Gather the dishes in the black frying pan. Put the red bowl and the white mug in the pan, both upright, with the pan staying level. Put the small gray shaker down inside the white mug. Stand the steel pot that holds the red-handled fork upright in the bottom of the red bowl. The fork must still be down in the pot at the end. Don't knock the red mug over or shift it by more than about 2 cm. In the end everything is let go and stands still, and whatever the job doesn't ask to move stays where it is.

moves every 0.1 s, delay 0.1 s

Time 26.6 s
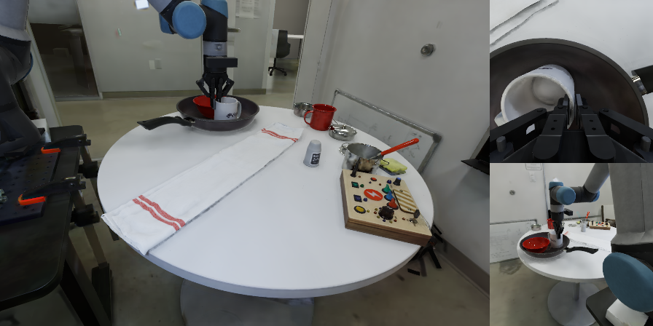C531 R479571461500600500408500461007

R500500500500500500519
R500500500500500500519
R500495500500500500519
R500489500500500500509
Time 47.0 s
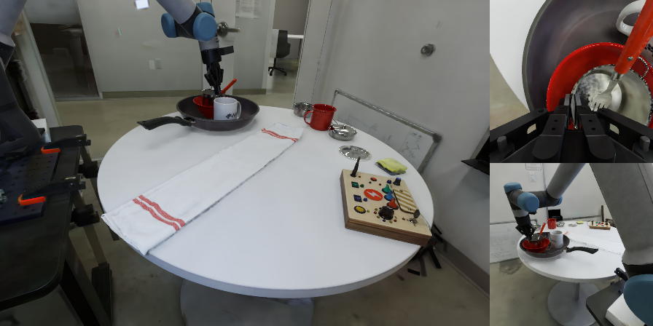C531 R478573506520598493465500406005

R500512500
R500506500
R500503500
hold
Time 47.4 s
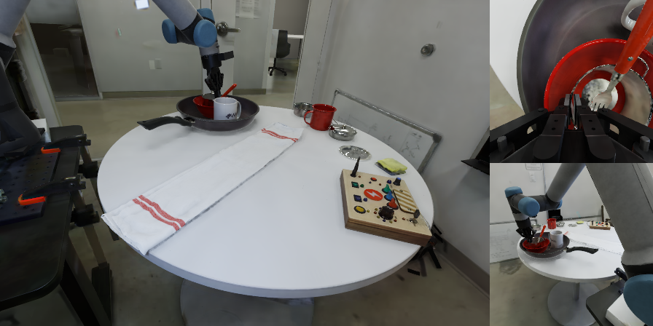C531 R478576506519598493465500406005

hold
R500500500500500500518
R500500500500500500518
R499495500500500500518
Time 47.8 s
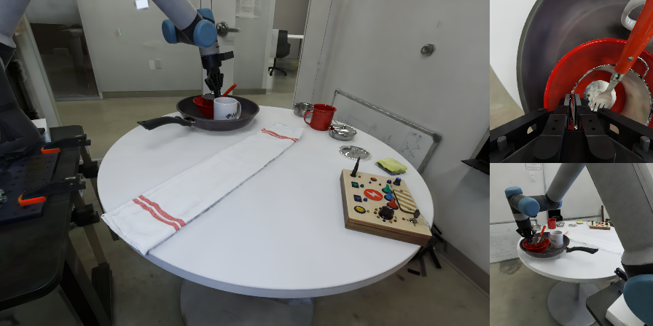C531 R478576506519598493465500406016

R497489500500500500506
R494472502
R491459503
R480446508500500500540
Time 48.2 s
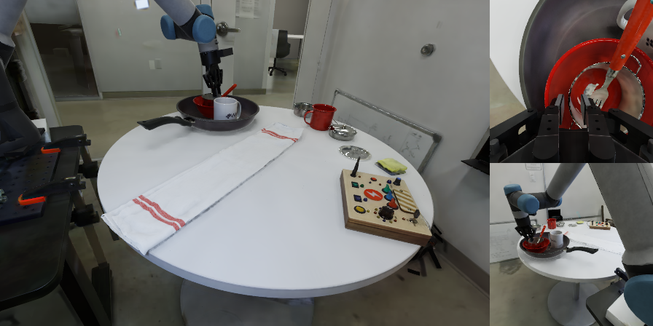C531 R476569506519598493465500406022

R470441512500500499540
R466445515501500499540
R468452514501500499540
R478467511501500500537
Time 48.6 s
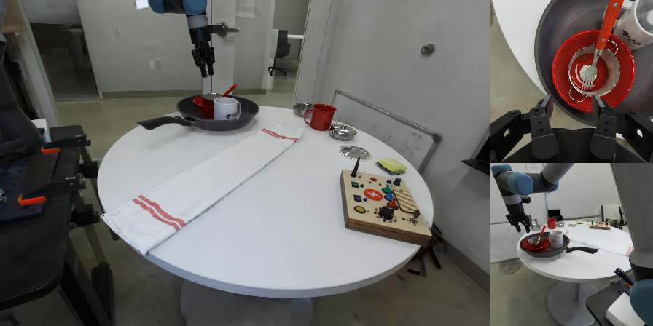C531 R463550510519598493465500406067

R484476508500500500525
R494487504501500500512
R498492502
R501495501
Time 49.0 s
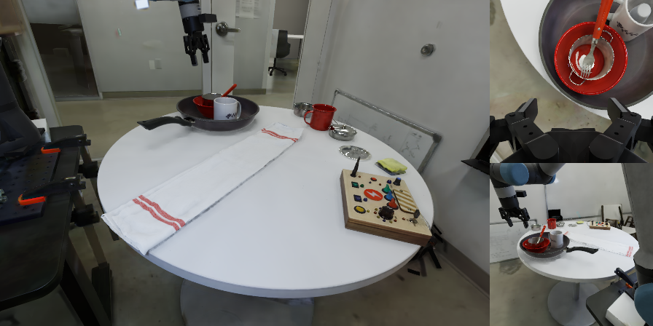C531 R460546511519598493465500406085

R501496501
R501496501
R501496501
R501497500
R501498500
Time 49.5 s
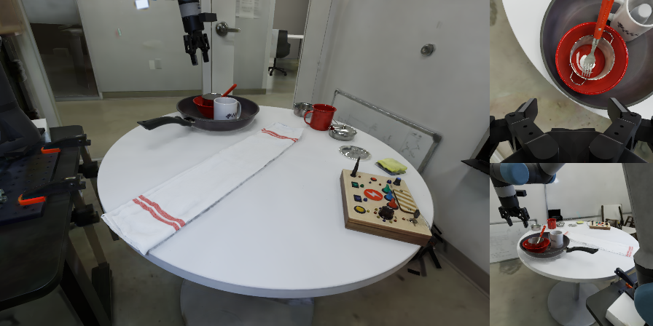C531 R460546512519598493465500406085

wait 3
R505501500500502500500
R510502500500503500500
R524506499501507500500
R534509498502509501500
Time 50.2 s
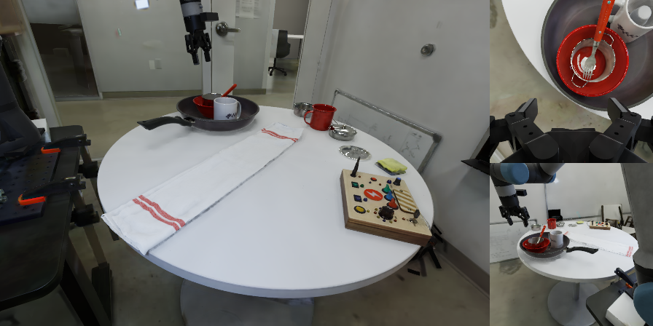C531 R464546512519598493462501407085

R550513498503513502500
R558515498504515502500
R564518498504517502500
R563518497504517502500
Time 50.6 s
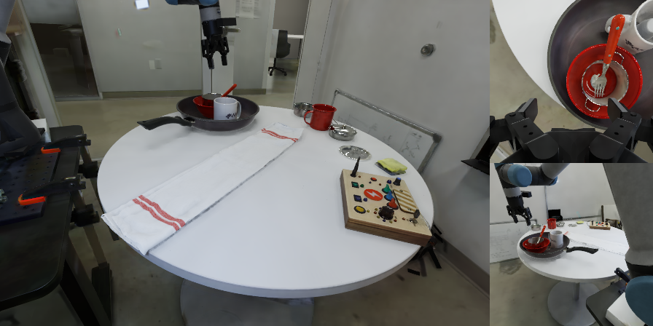C531 R483550511516599495447505416085

R564519498504517503500
R564519497504517503500
R564519497504517503500
R564519497504517502500
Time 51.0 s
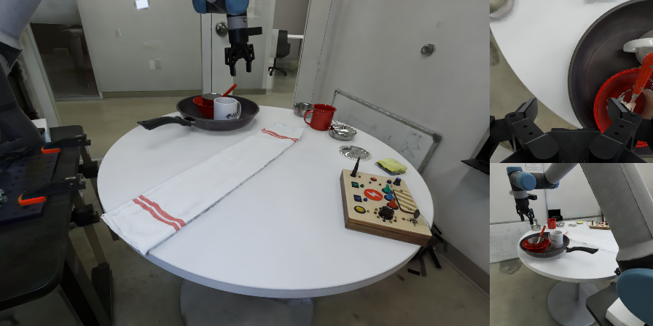C531 R509555511512599498428507431085

R564519498504517502500
R564520498504517502500
R563520497504516503500
R562520497505516503500
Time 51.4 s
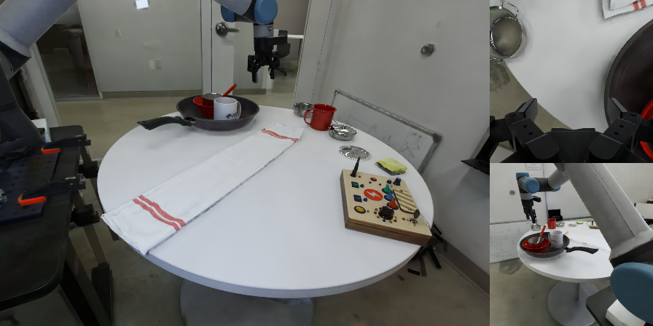C531 R529560510511599500417509445085

R554518497504514502500
R546517498503513502500
R530513498501509502500
R521511498501506502500
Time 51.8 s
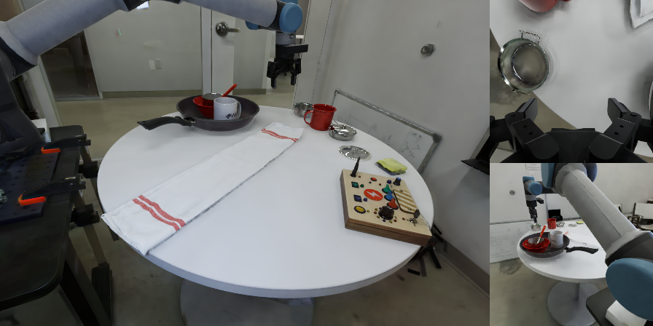C531 R547564510509600503409509460085

R508508498
R504507499
R499506500
R499505500
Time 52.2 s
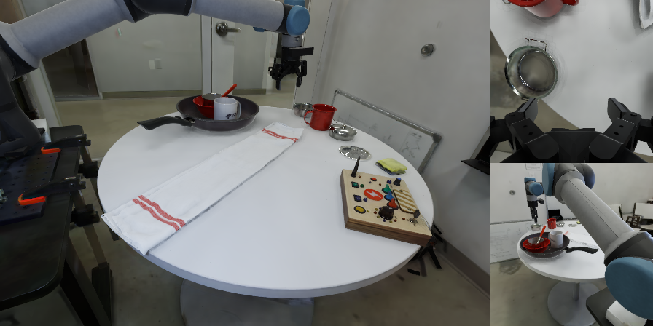C531 R549564509508600504408509462085

R499505500
R499505500
R499504500
R499502500
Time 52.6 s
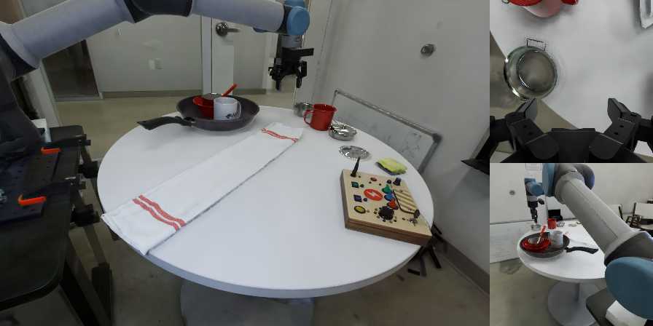C531 R549565509508600504408509462085

hold
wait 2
R501505498
R503510495
R506522490
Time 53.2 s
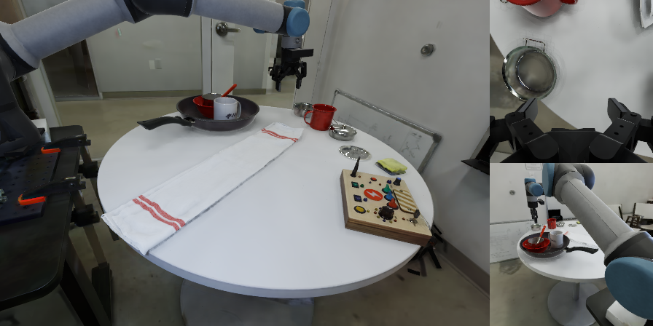C531 R549567509508600504408509462085

R509532485
R508538486
R507538490
R504535496
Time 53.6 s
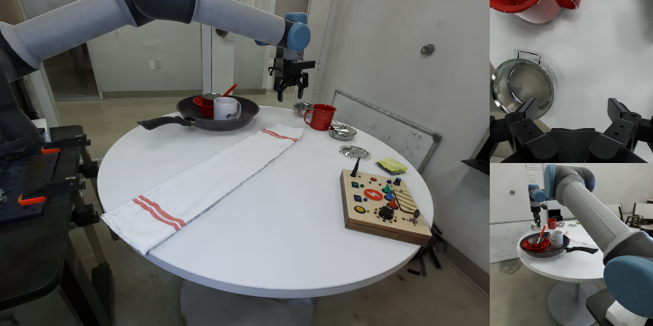C531 R552578505508600504408509462085

R504534498
R502525499
R502518499
R501507499
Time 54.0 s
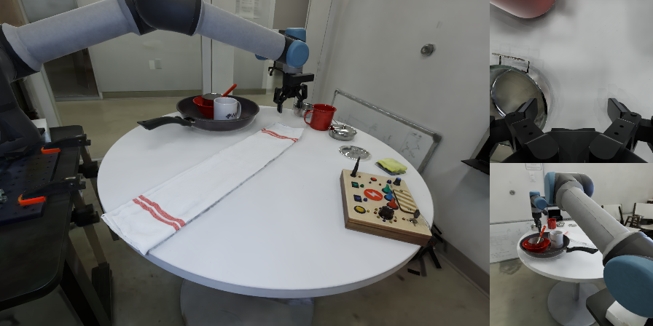C531 R553587505508600503408509462085

R500504499
R498500498
R495500497
R494498496
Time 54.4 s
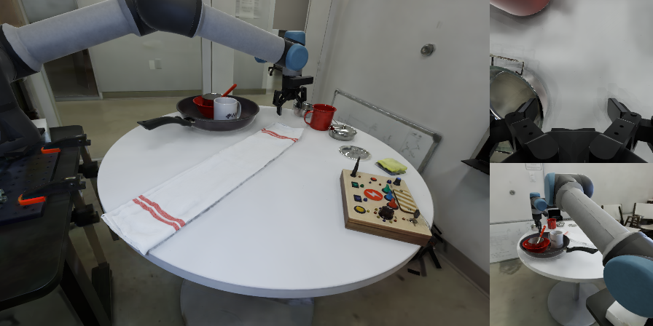C531 R552589504507600503408508462085

R493496496
R493495496
R493495496
R493495496
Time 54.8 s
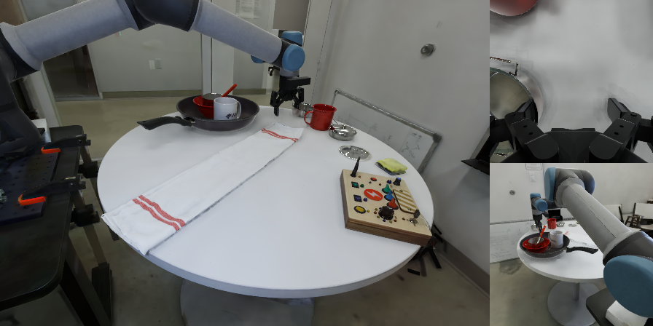C531 R549590503507600503408508462085

R494495497
R496495498
R500495499
R501495500
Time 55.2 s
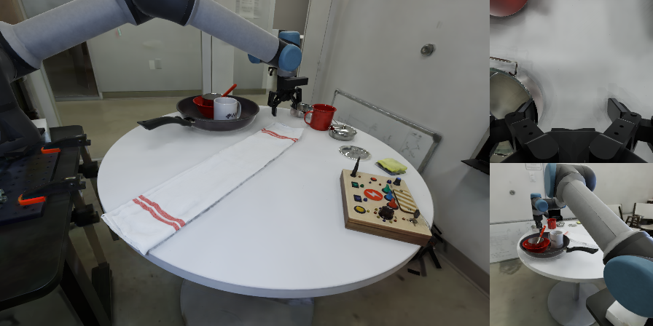C531 R547590502507600503408508462085

R501495500
R501495500
R501495500
R501497500
hold
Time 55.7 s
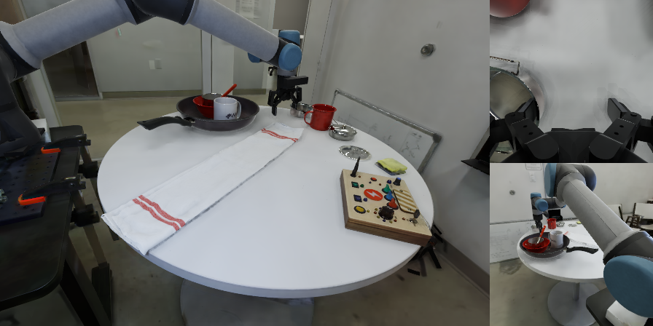C531 R547589502508600503408508462085

hold
hold
R503495501
R506491502
R505476502
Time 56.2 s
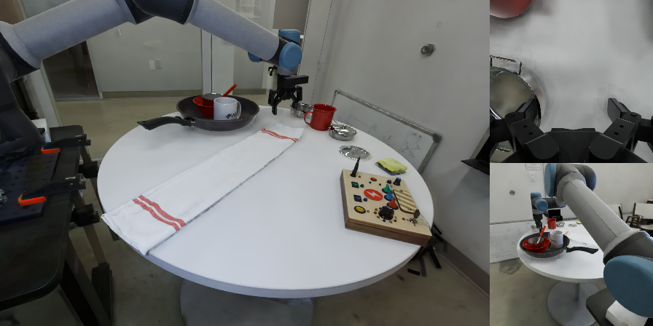C531 R548587503508600504408509462085

R502466501
R493449501
R487438502
R483439503
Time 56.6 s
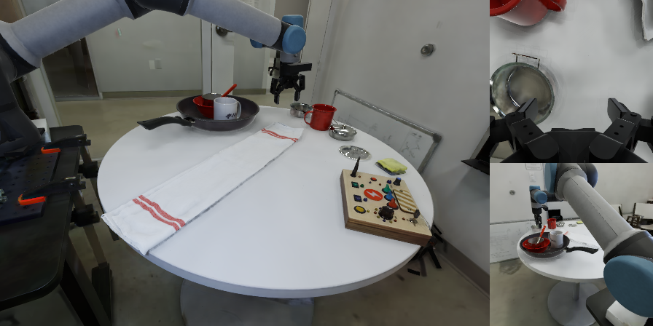C531 R546568503508600504408509462085

R483447503
R488465503
R490477502
R495491502
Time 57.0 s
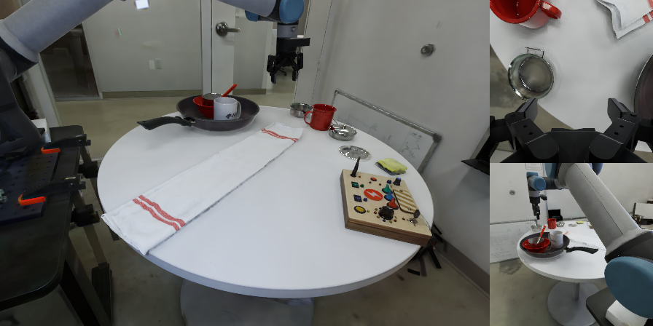C531 R542555503508600504408509462085

R497496502
R499500502
R499500502
R499501502
R499501502
hold
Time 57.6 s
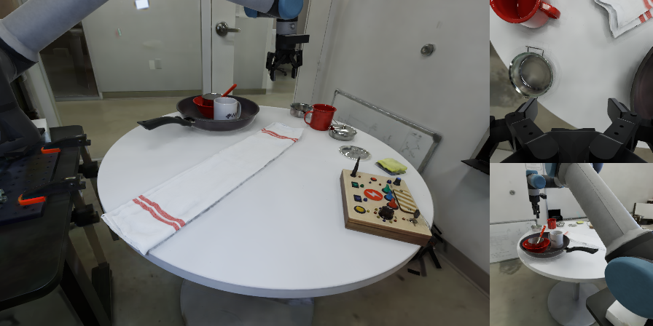C531 R541554504508600504408509462085

hold
hold
hold
hold
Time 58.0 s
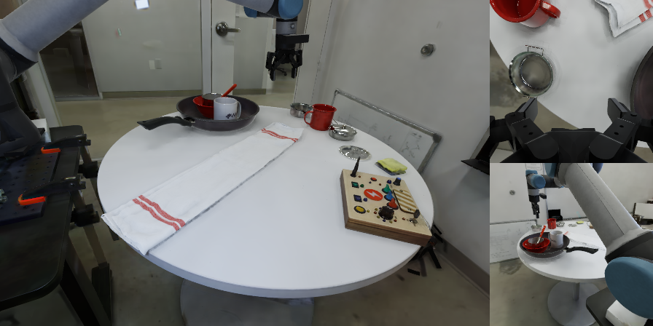C531 R541554504508600504408509462085

hold
hold
hold
hold
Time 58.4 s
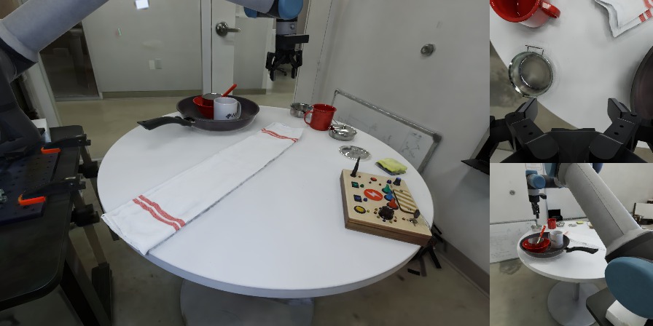C531 R541555504508600504408509462085

hold
hold
hold
hold
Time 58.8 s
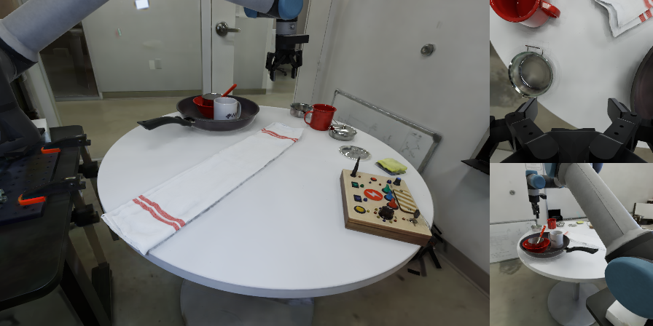C531 R541555504508600504408509462085

done
